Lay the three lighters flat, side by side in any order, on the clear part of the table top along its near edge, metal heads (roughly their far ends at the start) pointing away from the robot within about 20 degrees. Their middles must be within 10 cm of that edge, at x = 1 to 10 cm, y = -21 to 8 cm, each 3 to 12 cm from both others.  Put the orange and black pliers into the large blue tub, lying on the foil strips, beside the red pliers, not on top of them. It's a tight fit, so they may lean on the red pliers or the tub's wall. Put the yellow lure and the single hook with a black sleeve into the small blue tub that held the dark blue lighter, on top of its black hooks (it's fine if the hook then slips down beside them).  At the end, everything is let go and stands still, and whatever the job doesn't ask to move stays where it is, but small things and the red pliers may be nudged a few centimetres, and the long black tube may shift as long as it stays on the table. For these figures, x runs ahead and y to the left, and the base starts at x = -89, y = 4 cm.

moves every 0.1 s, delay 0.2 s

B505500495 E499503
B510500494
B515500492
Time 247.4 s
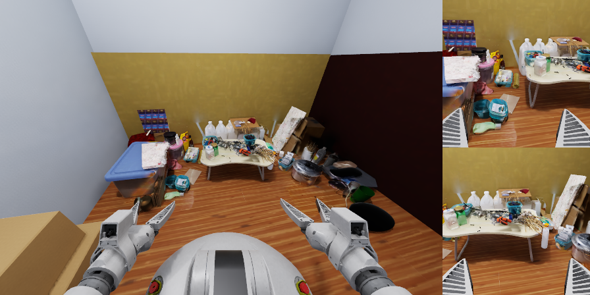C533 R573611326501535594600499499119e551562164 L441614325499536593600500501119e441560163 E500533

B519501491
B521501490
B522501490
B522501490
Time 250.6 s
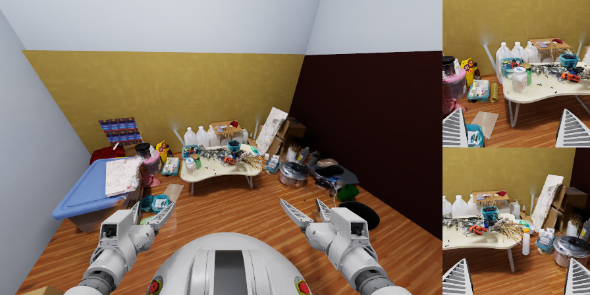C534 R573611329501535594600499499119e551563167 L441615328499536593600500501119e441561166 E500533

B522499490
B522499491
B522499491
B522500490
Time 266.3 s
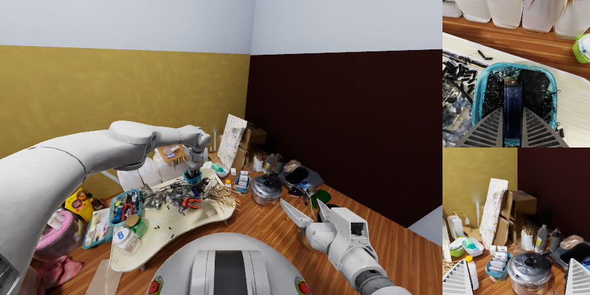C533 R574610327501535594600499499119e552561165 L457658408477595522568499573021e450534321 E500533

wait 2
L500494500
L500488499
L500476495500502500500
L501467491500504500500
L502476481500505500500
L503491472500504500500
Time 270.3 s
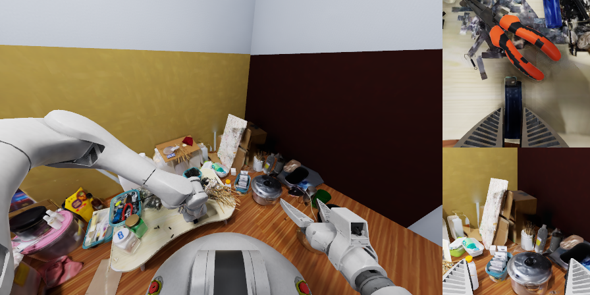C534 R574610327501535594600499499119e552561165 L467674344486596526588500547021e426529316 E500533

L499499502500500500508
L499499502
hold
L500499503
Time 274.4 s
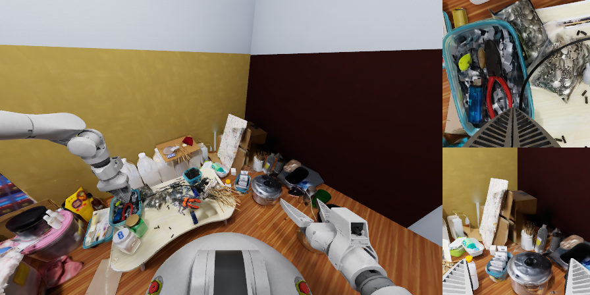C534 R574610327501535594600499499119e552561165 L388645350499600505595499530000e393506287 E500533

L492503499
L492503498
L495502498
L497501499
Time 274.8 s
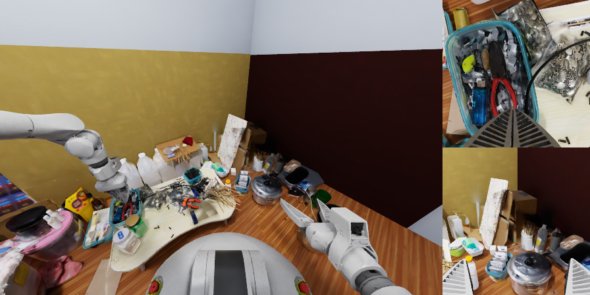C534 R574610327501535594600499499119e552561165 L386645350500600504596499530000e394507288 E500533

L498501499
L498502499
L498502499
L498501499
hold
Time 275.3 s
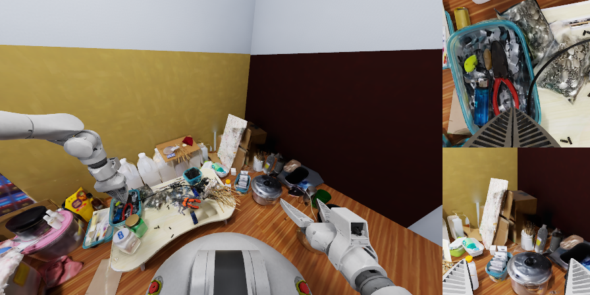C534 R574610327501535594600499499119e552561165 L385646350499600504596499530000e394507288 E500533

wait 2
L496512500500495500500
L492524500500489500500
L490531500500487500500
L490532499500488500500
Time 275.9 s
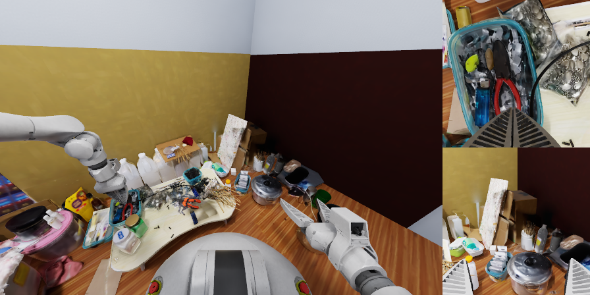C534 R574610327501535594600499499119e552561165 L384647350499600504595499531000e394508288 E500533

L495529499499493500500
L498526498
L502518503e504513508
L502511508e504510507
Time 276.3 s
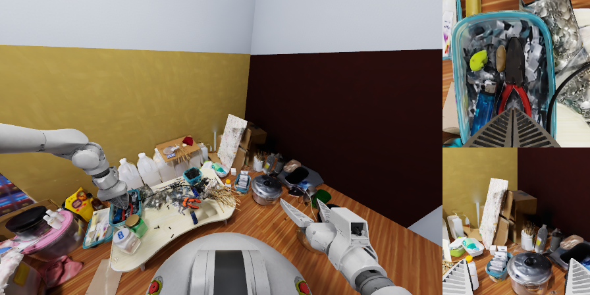C534 R574610327501535594600499499119e552561165 L381660350499600504589500545000e396515293 E500533

L501507507
L502504508
L504498510500501500500
L504494510500502500500
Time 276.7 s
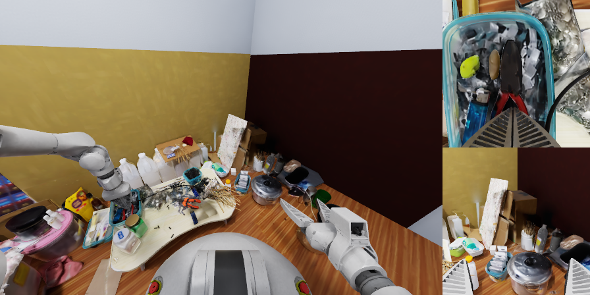C534 R574610327501535594600499499119e552561165 L381663353498600503589500545000e398519297 E500533

L497484501500507502514
L489475492499511503508
L487482487499510502530
L488494488500506501524
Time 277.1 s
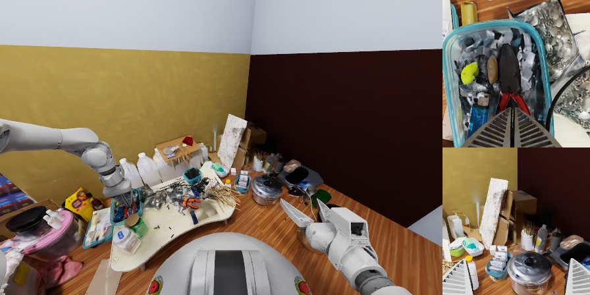C534 R574610327501535594600499499119e552561165 L380659354496600503592503538005e399517298 E500533

L490501487500504501515
L492501489500504501500
L493501493500503500500
L495501494500502500500
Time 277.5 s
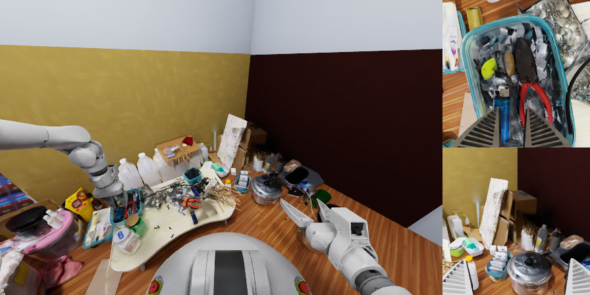C534 R574610327501535594600499499119e552561165 L375657349493600502595506529031e396514293 E500533

L495501494
L496501494500502500500
L496501495
L498501495499501500500
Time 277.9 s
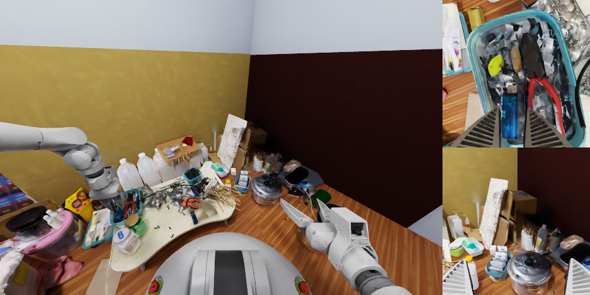C534 R574610327501535594600499499119e552561165 L373657347493600503596506526031e395514291 E500533

L497501495499502500500
L497501496
L499501497
hold
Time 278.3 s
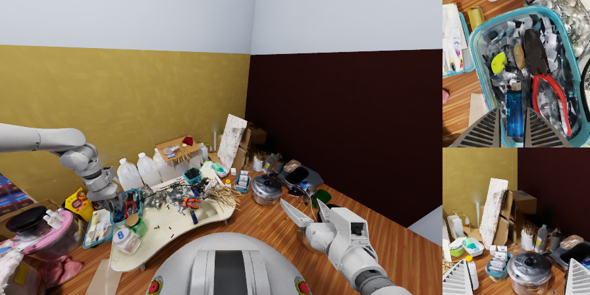C534 R574610327501535594600499499119e552561165 L371657346493600502597506524031e394514291 E500533

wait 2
L500503499500499500500
L501505500
L502506501500498500500
L502506502
L501505504500498501500
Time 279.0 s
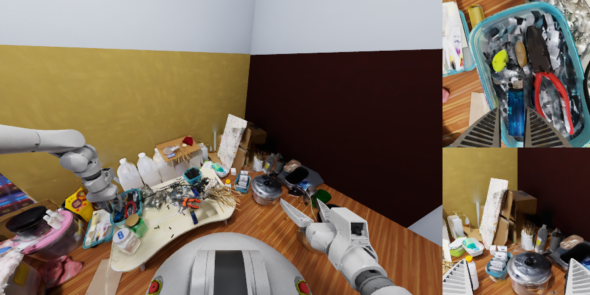C534 R574610327501535594600499499119e552561165 L371658345493600502597506524031e394514291 E500533

L502506504501497500500
L502506503
L501506502500498500500
L501503502
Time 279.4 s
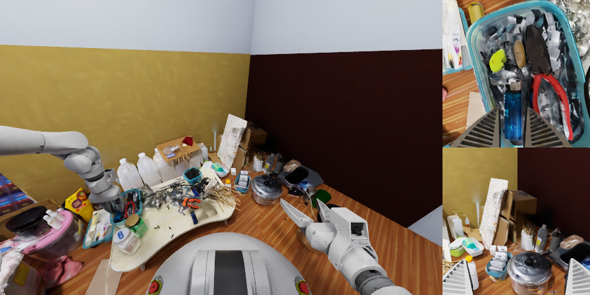C534 R574610327501535594600499499119e552561165 L372660345493600502596507526031e395515292 E500533

L500504503
L500505502
L501504502
L501503502
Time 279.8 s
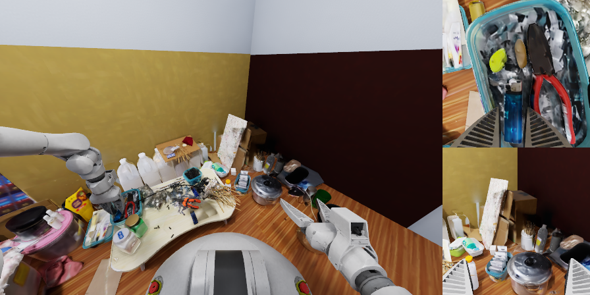C534 R574610327501535594600499499119e552561165 L372662345492600501596507527031e395517293 E500533

L501504503
L501505503
L501504503
L500500500
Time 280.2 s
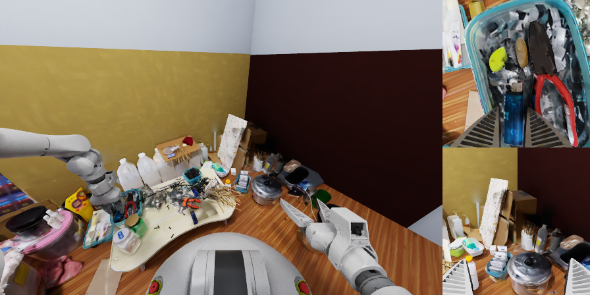C534 R574610327501535594600499499119e552561165 L372663345492600501596507528031e396517294 E500533

hold
hold
hold
L500501501500500500485
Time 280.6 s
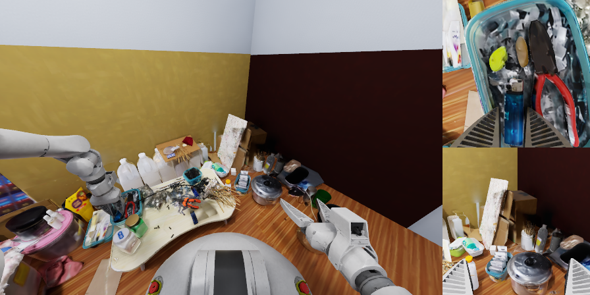C534 R574610327501535594600499499119e552561165 L372664345493600501596507528031e395518293 E500533

L500501501500500500485
L500501501500500500492
L499500501500500501494
L500500501500500501494
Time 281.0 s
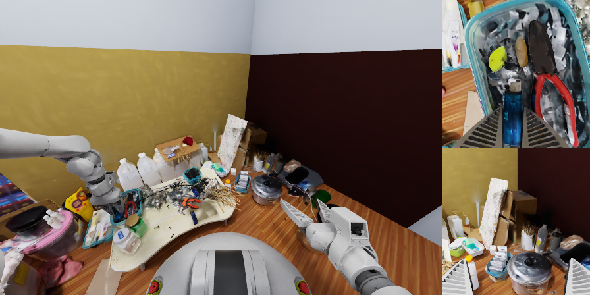C534 R574610327501535594600499499119e552561165 L372664345493600501596507528023e396518294 E500533

L501501500499500500494
L501500500499500500504
hold
hold
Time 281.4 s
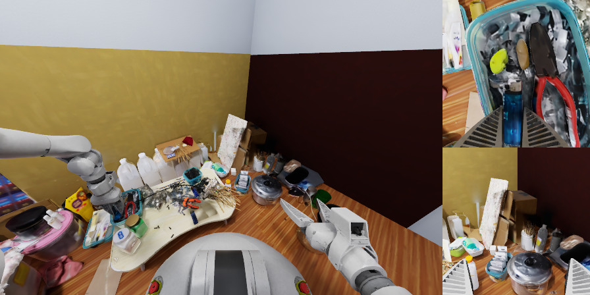C534 R574610327501535594600499499119e552561165 L371664346492600501596508528022e396518294 E500533

hold
L501494499
L501488500
L502475501501499499500
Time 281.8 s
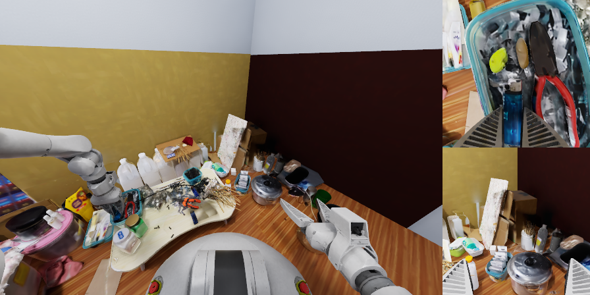C534 R574610327501535594600499499119e552561165 L371664345492600501596508528022e396518294 E500533

L503465501501498499500
L513456506501496500500
L523451511502496500500
L530468514502497499500
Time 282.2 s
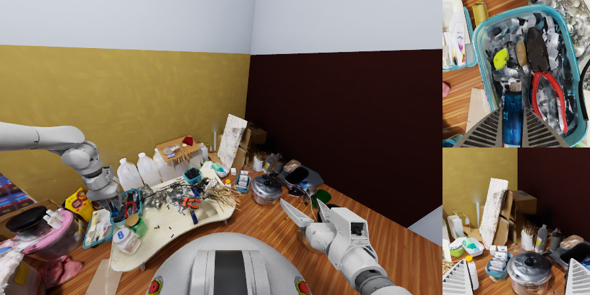C534 R574610327501535594600499499119e552561165 L372655345492600501595507529022e394513290 E500533

L533486515
L533496515501498501500
L522498511e503500504
L523501506501498501500e500501501
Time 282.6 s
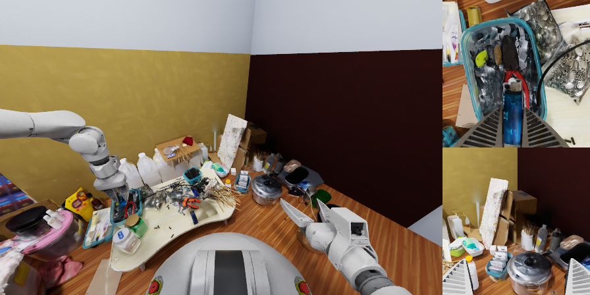C534 R574610327501535594600499499119e552561165 L386643350493600502594506534022e393506287 E500533

L530507499
L536508499501497500500
L524505500
L522507496
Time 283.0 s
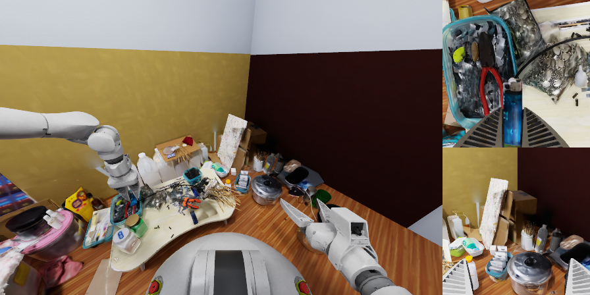C534 R574610327501535594600499499119e552561165 L397643352493600503593506537022e394506288 E500533

L527510491500498500500
L533513488500497499500
L522510492
L521510491500498500500e506496506
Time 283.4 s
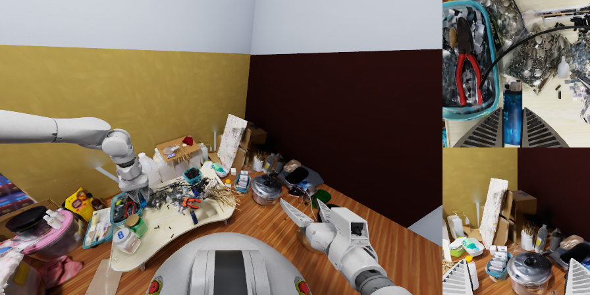C534 R574610327501535594600499499119e552561165 L409646350493600503592505539022e394506288 E500533

L527511489e507496508
L534510492502498500500
L523508494
L522510491500498500500
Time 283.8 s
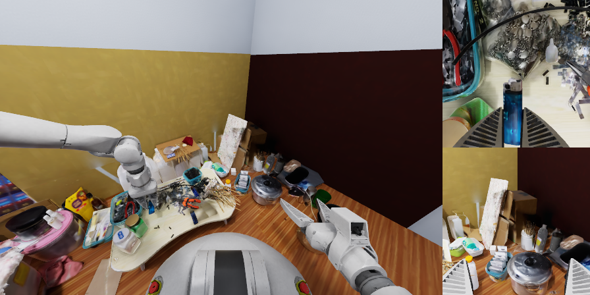C534 R574610327501535594600499499119e552561165 L419650345493600503591505542022e396506290 E500533

L528511490500498501500e510501512
L532514487500498501500
L522510491
L519515492500498500500
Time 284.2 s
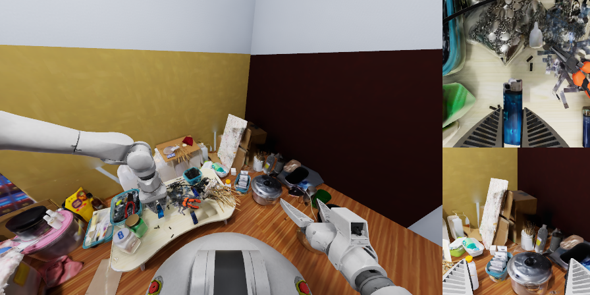C534 R574610327501535594600499499119e552561165 L430654342493600504590504544022e398507293 E500533

L523522492
L526525490500498500500
L519519491
L512519494
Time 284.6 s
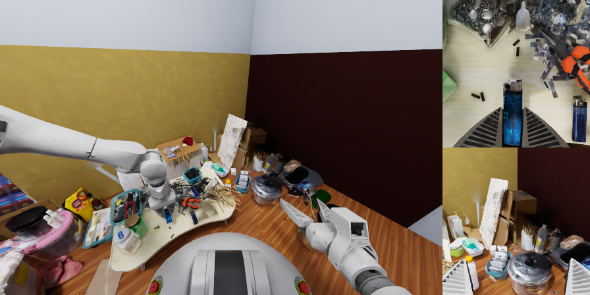C534 R574610327501535594600499499119e552561165 L438659340493600504589504546022e401509298 E500533

L509519497
L507518498
L505515499e502514505
L504513500e500514503
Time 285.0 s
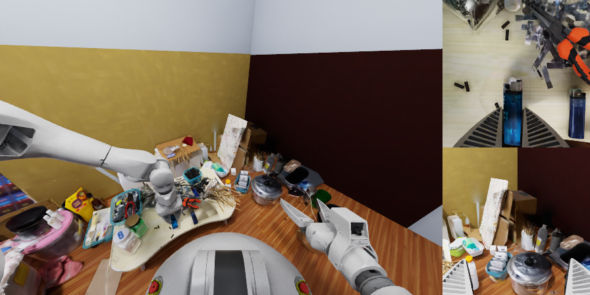C534 R574610327501535594600499499119e552561165 L444667337493600504588504547022e406515303 E500533

L500512499
L499509500
L500507502
L501506503
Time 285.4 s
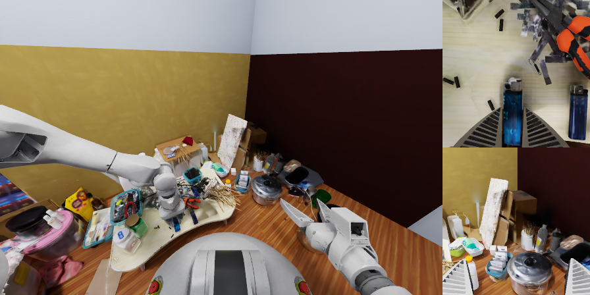C534 R574610327501535594600499499119e552561165 L446671336494600503588504547022e406519304 E500533

L501506504
L501506504
L501505504
L500503503502500500514e497505499
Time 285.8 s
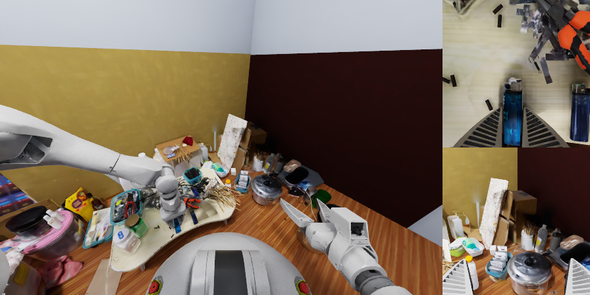C534 R574610327501535594600499499119e552561165 L447673335493600503588505547022e407520306 E500533

L500501504502500500511e496504498
L499501501500500500507
L498501501
L498501501
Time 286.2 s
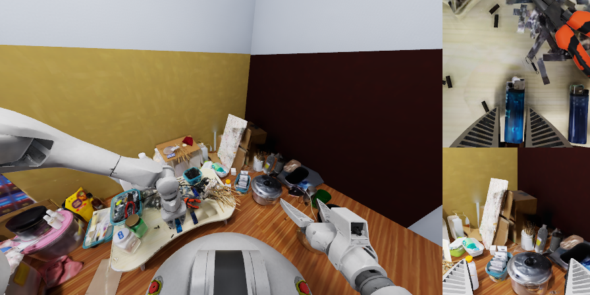C534 R574610327501535594600499499119e552561165 L448674336494600504588504547032e407522305 E500533

hold
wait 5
L496483502500504500500
L492467503500508500500
L484455509500512499500
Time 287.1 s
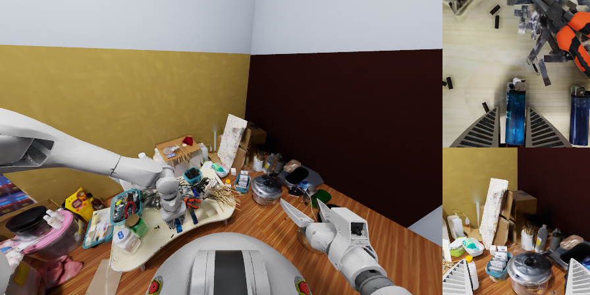C534 R574610327501535594600499499119e552561165 L447673336493600504589504546032e406521305 E500533

L477452513500514498500
L471461517500512499500
L470472518500509499500
L471479516500508499500
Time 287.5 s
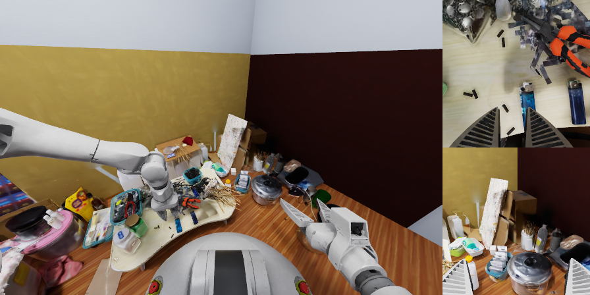C534 R574610327501535594600499499119e552561165 L440658338495600504595504530032e401511298 E500533

L470484515500508499500
L469487516500508499500
L468489515500508499500e502491498
L468489514499508499500e502493500
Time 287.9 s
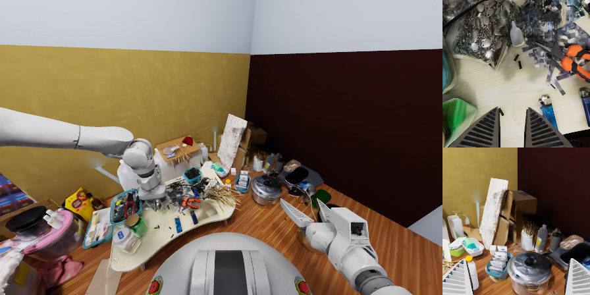C534 R574610327501535594600499499119e552561165 L427651344496600504598503518032e398506293 E500533

L468487517500508500500
L468489515500508499500
L468492512499508499500
L468492511498508499500
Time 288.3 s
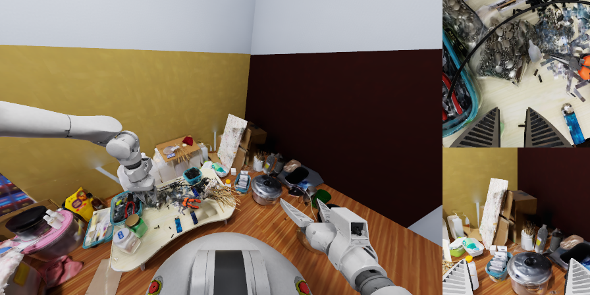C534 R574610327501535594600499499119e552561165 L414646351497600504600503506032e398505293 E500533

L468493511498508499500
L467496509499508499500
L467499508499508499500
L468501507499508499500
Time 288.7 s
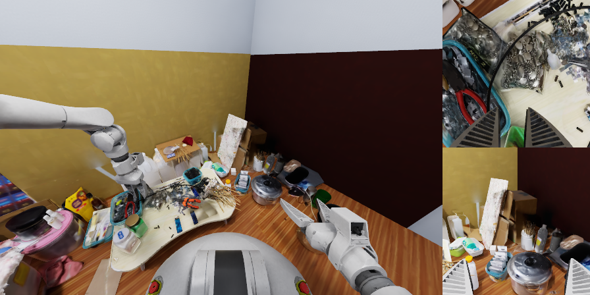C534 R574610327501535594600499499119e552561165 L402643356498600503600502495032e400505294 E500533

L468503507499508499500
L467504507499508499500
L467505508499508499500
L468508508500508499500
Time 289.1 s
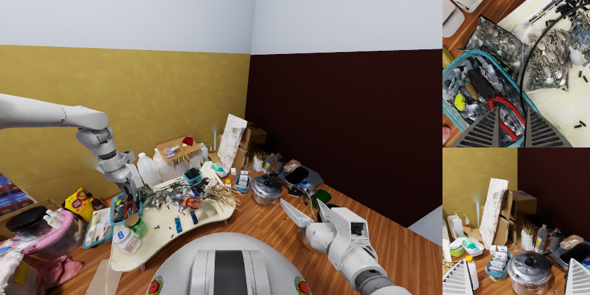C534 R574610327501535594600499499119e552561165 L386643359499600502598502481032e402507297 E500533

L469512507500509499500
L472513506500508499500
L483509504499505500500
L489512501499505500500
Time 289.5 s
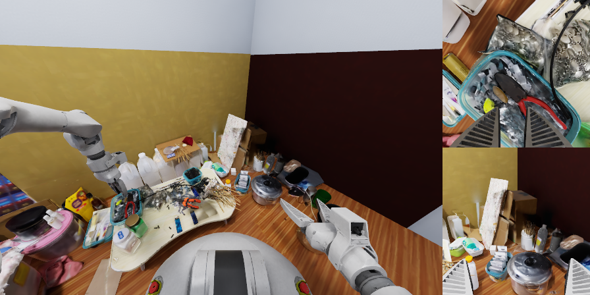C534 R574610327501535594600499499119e552561165 L372647361500600502595501470032e405512302 E500533

L491514500500505499500e500517503
L491515498500504499500e498517502
L493513497499503499500
L494511498499503499500
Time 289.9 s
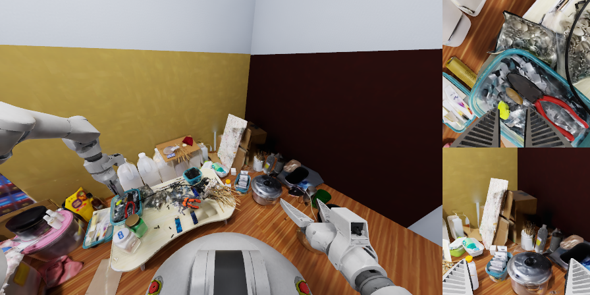C534 R574610327501535594600499499119e552561165 L367651362500600501593501463032e407519305 E500533

L497508500
L498506500500502500500
L499505501
L498505501500502499500
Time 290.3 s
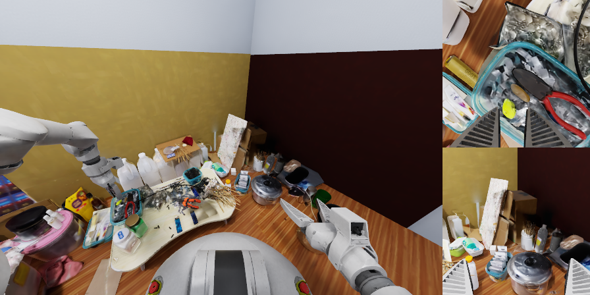C534 R574610327501535594600499499119e552561165 L364654361500600500592500461032e408524306 E500533

L498505500
L498505500500502500500
L501504501
L502502501
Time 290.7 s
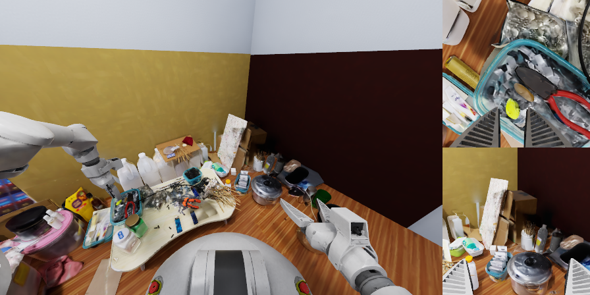C534 R574610327501535594600499499119e552561165 L362656361500600500591500459032e409526307 E500533

hold
hold
L502500501
L502500501
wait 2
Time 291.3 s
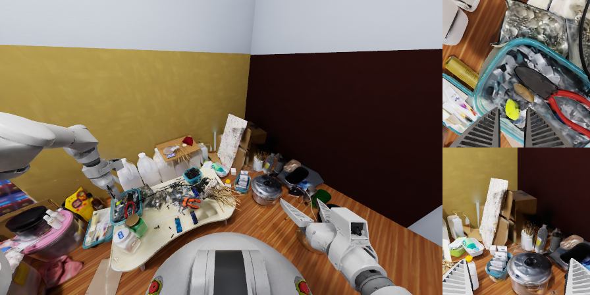C534 R574610327501535594600499499119e552561165 L362657361500600500591500458032e409527307 E500533

hold
L500502500
L499504500500498500500
L499506499500497500500
L500507498500496499500
L500507498500496499500
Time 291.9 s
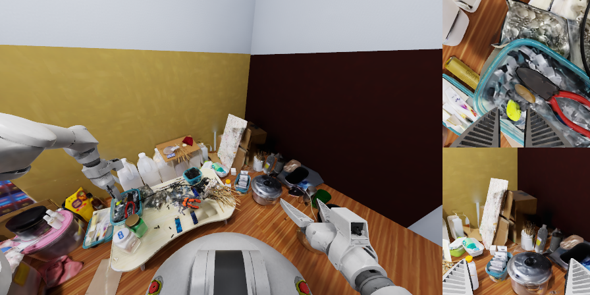C534 R574610327501535594600499499119e552561165 L362657362500600500591500459032e409528307 E500533

L500507498500497500500
L501506497499497500500
L501506497499496499500
L502507498500496499500
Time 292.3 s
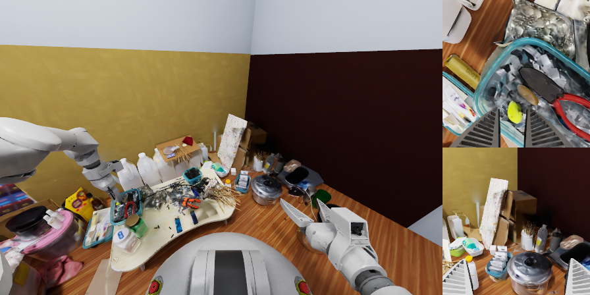C534 R574610327501535594600499499119e552561165 L361660362500600501593500463032e410530308 E500533

L501507497500497500500
L501506497499497500500
L501506498
L502507499
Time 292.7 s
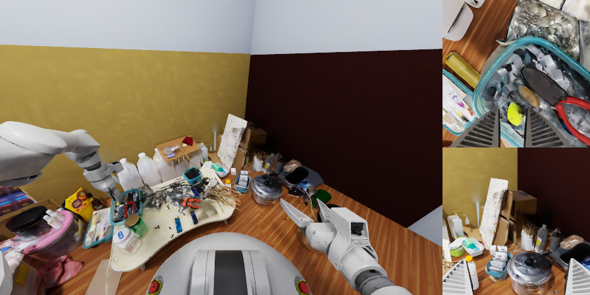C534 R574610327501535594600499499119e552561165 L361662361500600501594500466032e411533308 E500533

L503506499e500504500
L503505499e499502499
L499506494
L500505496
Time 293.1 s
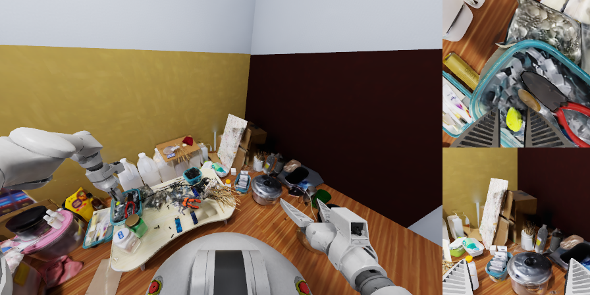C534 R574610327501535594600499499119e552561165 L362663363500600501594500467032e413536309 E500533

L503504499
L503503500500500499481
L503502500500500499481
L501502501501500500491
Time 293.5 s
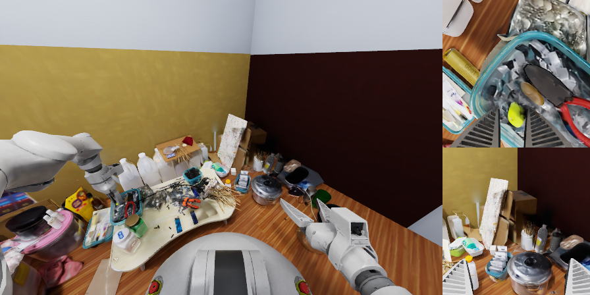C534 R574610327501535594600499499119e552561165 L361665361500600500595500467027e413537309 E500533

L501501500500500500494
L501500500500499499494e502502501
L501501500500499499494
L501502498500500500504
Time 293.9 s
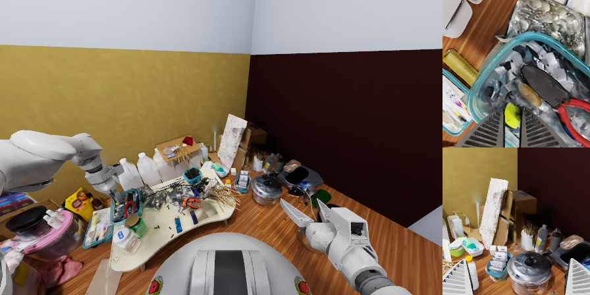C534 R574610327501535594600499499119e552561165 L361665361500600501595500467020e412537309 E500533

L501501498
L500500500
hold
hold
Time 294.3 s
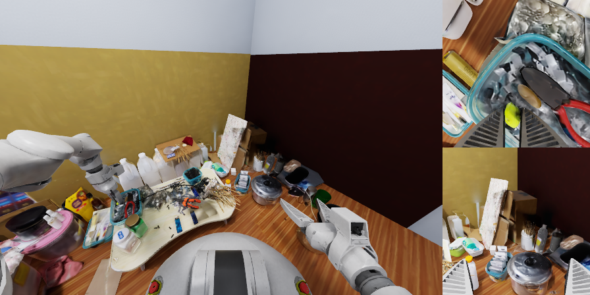C534 R574610327501535594600499499119e552561165 L361665361500600501594500467020e412537309 E500533

hold
hold
L501494500e492488496
L501488500e489480495
L500477499501498500500
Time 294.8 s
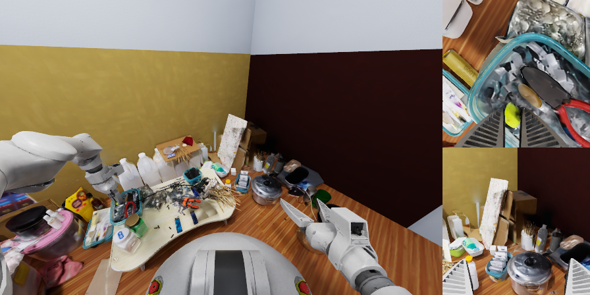C534 R574610327501535594600499499119e552561165 L361665361500600501595500467020e412537309 E500533

L501468502502496500500
L514460510504493498500
L524457516505491498500
L532471519504492498500
